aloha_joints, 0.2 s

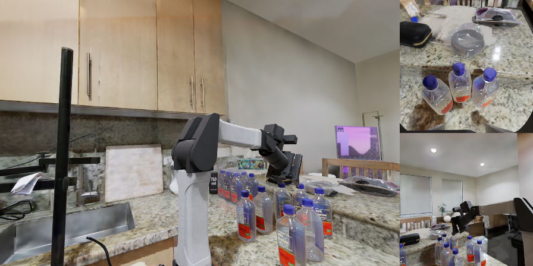R joints 8 92 84 -24 0 0, 460 65 209, 84 13 -53, 15 -99 0, 59. Camera -128 -317 376, 48 87 6, 88 -48 -3
[0.140, 1.604, 1.462, -0.411, -0.006, -0.003, 0.80]

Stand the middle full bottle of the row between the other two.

[0.086, 1.721, 1.589, -0.414, -0.014, -0.014, 0.79]
